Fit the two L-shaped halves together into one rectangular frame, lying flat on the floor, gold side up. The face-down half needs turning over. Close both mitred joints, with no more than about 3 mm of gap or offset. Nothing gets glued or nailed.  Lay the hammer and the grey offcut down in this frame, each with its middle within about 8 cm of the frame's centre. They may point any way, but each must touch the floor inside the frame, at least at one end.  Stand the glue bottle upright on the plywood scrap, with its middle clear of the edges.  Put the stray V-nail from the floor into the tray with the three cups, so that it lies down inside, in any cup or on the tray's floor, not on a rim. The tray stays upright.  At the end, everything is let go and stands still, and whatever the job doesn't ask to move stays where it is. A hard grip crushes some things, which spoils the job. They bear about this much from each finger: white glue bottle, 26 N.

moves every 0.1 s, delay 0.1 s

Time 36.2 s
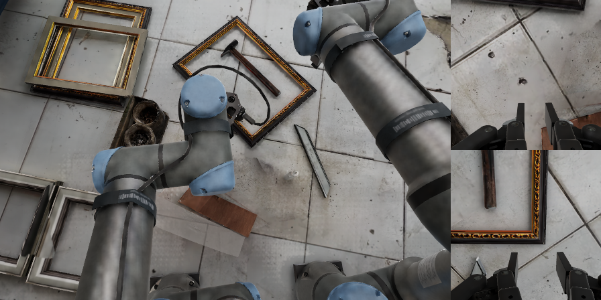C575 R579667359500600499573500568041 L499679296500600500572500431022

R552473479 L574494483500523500500
R539479484 L574494484500523500500
R530483488 L574495483500523500500
R515491494 L574495483500523500500
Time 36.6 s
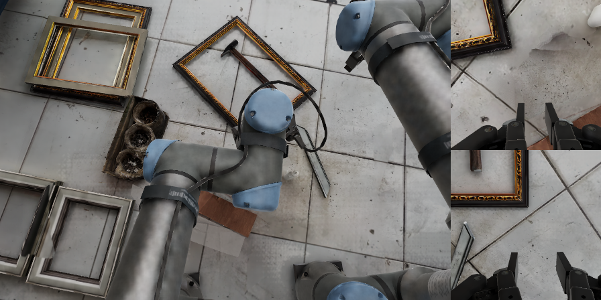C575 R596658352500600499573500568041 L525677290500600500550500413022

R506495498 L574495483500524500500
R500497500 L567498485500522500500
R500497500 L561502486500519500500
R500497500 L541509491500513500500
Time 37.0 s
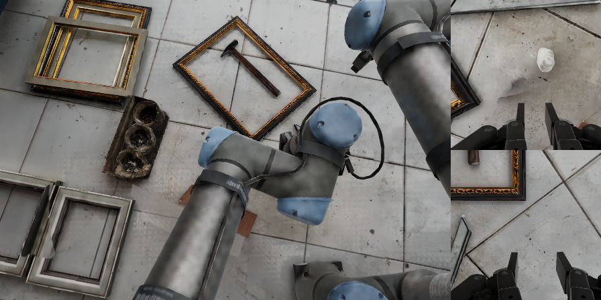C575 R599657351500600499573500568041 L550676284500600500523500403022

R500498500 L527514494500508500500
L510512498500503500500
L505506498
hold
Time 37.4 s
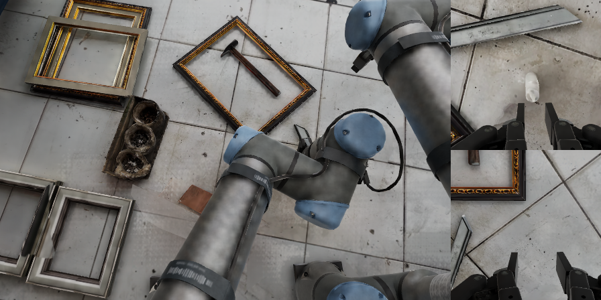C575 R599657351500600499573500568041 L560679282500600500514500401022

hold
hold
L500505499499501500523
L500510499499501500523
L500516500500501500522
